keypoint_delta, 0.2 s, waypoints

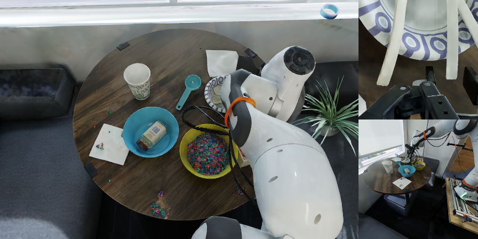R 255 747 486, -1 94 35, 21 -34 91, 36. Camera 796, 0 89 46, 100 0 0

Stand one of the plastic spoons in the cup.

R501504504504498505502500497
